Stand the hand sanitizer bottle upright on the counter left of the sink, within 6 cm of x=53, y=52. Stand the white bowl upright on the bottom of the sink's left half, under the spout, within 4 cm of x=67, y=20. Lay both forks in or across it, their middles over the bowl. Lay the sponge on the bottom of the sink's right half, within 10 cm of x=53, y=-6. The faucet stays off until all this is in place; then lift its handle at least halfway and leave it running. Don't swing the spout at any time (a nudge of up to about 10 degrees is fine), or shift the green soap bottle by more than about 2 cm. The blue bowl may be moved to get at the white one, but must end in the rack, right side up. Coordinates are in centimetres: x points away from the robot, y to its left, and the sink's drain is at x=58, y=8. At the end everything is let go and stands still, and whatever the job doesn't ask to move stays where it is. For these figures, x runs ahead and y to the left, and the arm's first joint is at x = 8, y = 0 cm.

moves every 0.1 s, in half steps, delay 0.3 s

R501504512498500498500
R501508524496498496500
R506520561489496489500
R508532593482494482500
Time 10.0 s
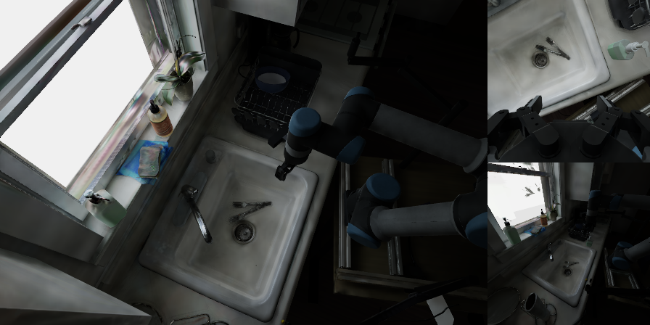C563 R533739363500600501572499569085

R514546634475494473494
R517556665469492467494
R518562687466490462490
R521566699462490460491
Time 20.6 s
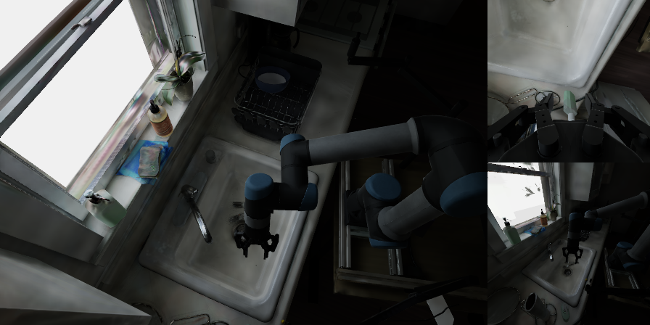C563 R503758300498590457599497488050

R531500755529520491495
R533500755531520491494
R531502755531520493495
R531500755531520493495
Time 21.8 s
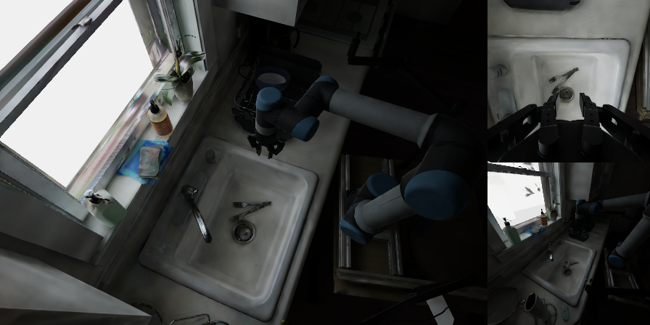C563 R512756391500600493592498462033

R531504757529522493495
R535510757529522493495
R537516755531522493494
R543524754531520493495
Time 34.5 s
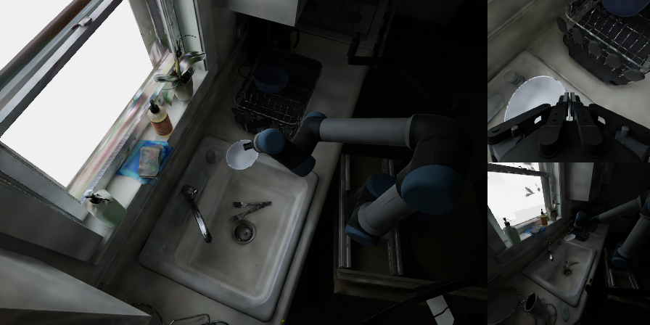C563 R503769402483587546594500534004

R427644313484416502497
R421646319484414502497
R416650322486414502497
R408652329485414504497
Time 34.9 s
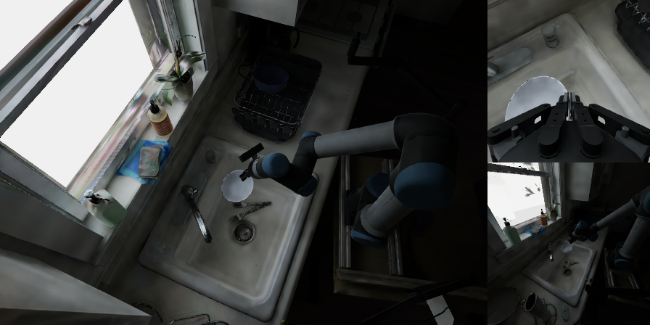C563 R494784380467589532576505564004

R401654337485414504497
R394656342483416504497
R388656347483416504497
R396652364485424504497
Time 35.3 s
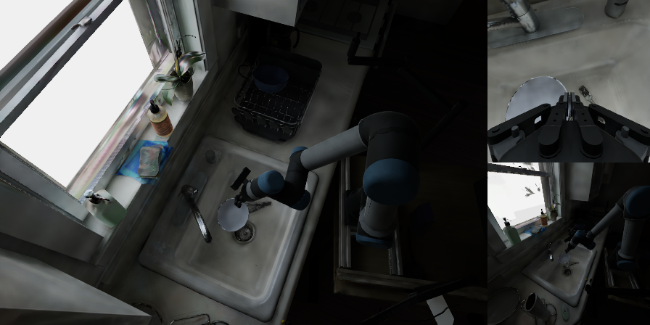C563 R484802358458590512549511586004

R406648381487434505497
R425644408492454503497
R441642431496470502497
R459626451498484502497
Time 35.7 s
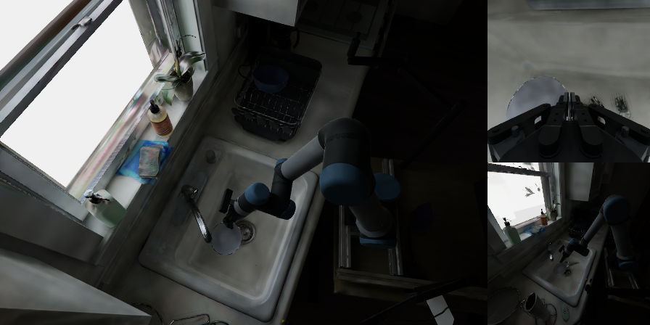C563 R471820340456589492517518597004

R471610467498492500497
R482586480
R489566489
R495552493
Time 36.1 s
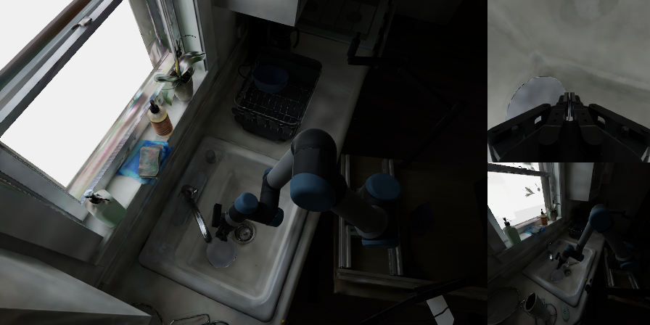C563 R463836331457588482502520598004

R498542496
R498530498
R500522498
R500516498
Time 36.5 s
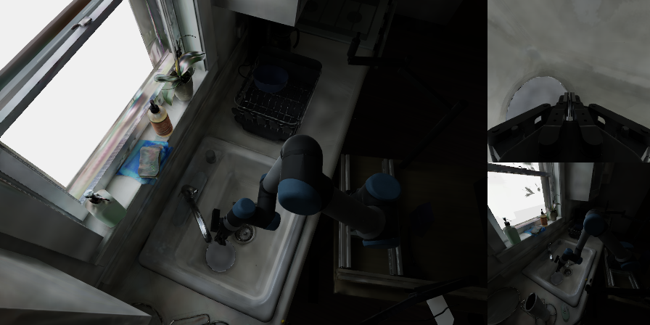C563 R461844329457588482501521598004

R502512498
R502510498
R502508498
R502508498
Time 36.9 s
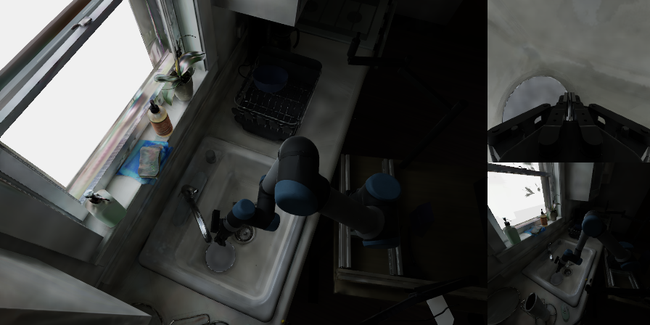C563 R461846329457588481501521598004

R502506500
R502504500
hold
hold
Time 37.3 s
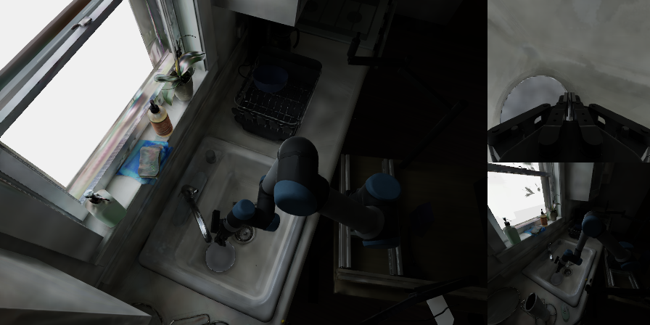C563 R461847329457588481501521598004

R502502500500500500518
R502502500500500500518
R502502500500500500518
R502500500500500500518
R508486503500500500506
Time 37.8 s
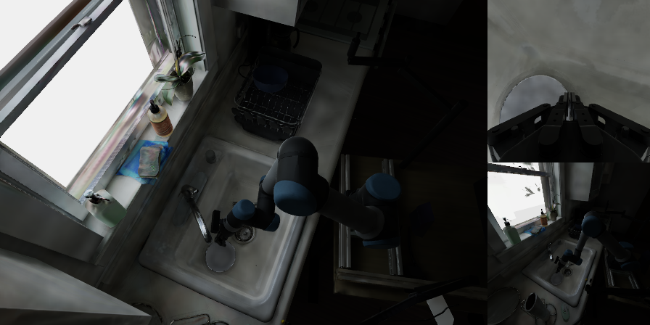C563 R461847329457588481501521598004

R513472505
R535450526502498496500
R555430546505498492500
R585434588510496481500
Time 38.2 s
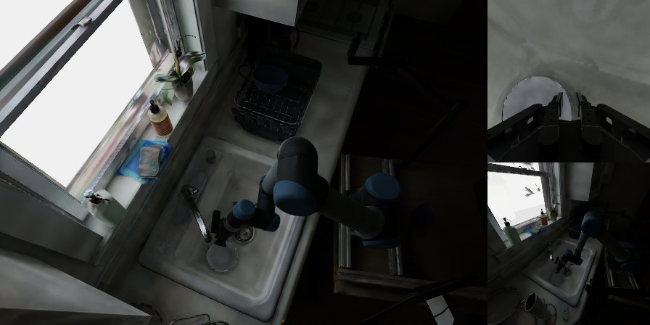C563 R461847329457588481501521598022

R607442624515494471500
R628456654518492464500
R640464674521490458500
R644476678523490456500
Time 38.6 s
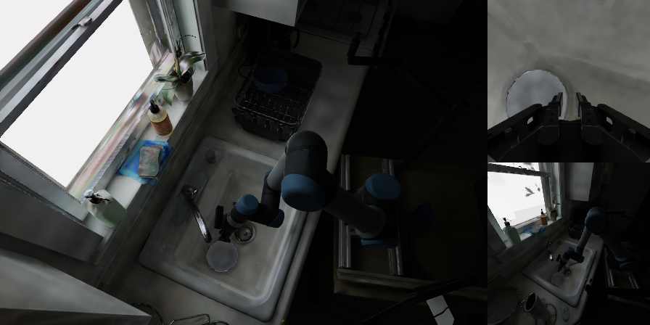C563 R467841334461590483501519598022

R642486678523490454500
R618518655523490456500
R594548633521490458500
R564562597516492465500
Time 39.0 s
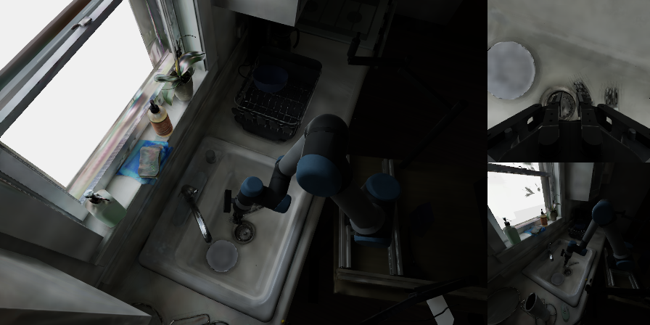C563 R483837354477597489500511599022

R539566569513494473500
R519550544508496483500
R509532527505498488500
R502516514503500494500
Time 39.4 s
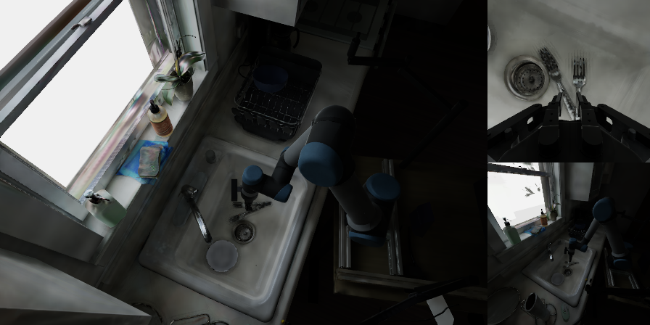C563 R495842370494600497497503600022

R501508510
R499502506
R497500506
R498498504
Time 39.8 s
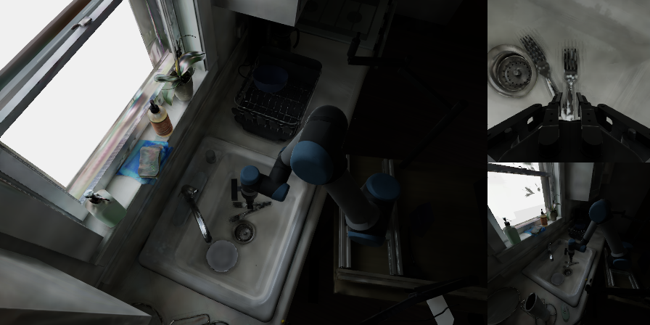C563 R497847374500600499496501600022

hold
hold
hold
hold
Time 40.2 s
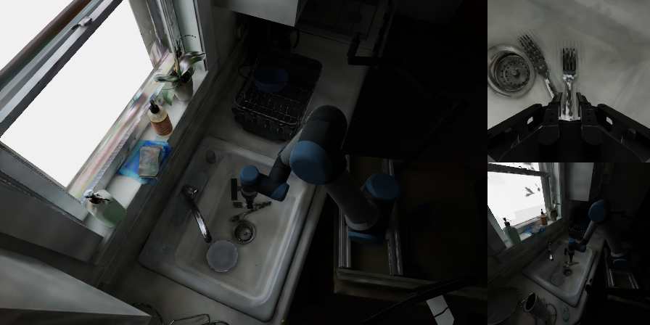C563 R497847374500600500496501600022

R510504499502500500505
R520510500502500500505
R522528500502502500506
R524546499500502500506
R518550498
R514546498
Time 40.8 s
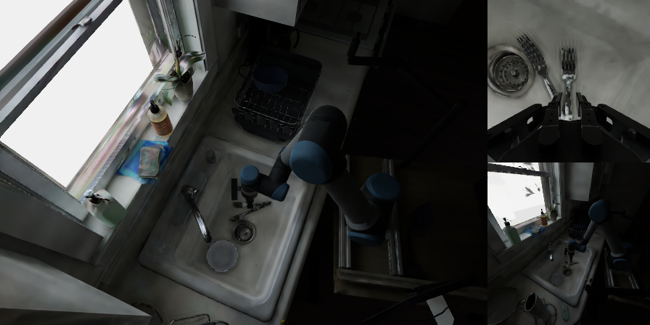C563 R498847374500600500496500600024

R510540497
R508532497
R506524497500500500494
R504516496500498500494
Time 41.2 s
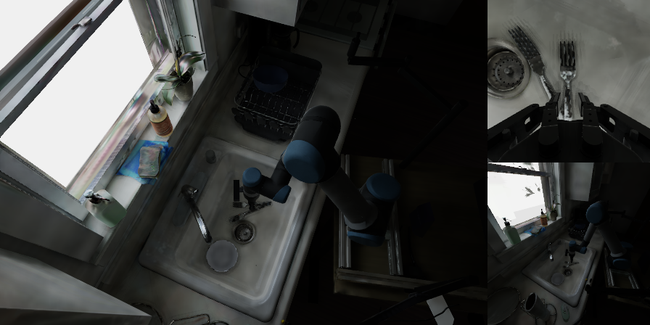C563 R500852375500600500497500600028

R502510498500498500472
R502506498500498500472
R502504498500500500478
R502502498500500500479
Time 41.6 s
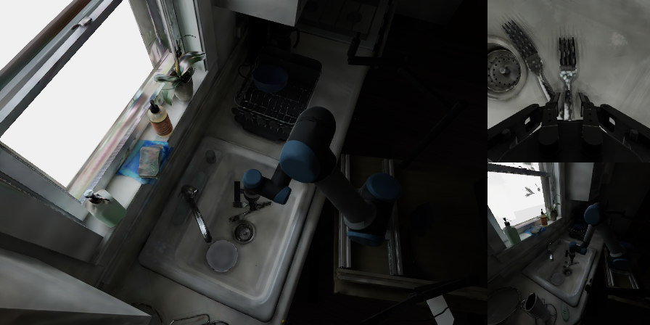C563 R500855375500600500497500600025

R502502498500500500486
R502502496500500500486
R502502496500500500486
R502502496
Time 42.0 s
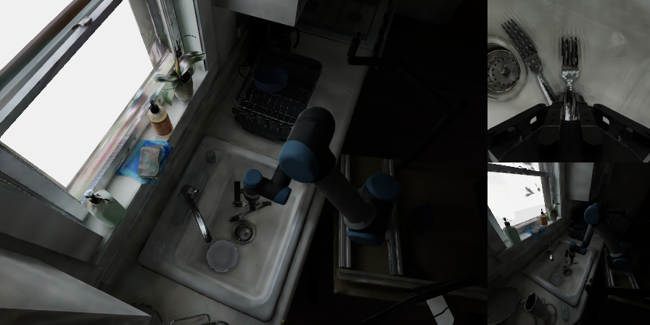C563 R500855375500600501497499600014

R502502496
R504502496
R504502498
R504502498
R504486496496504500490
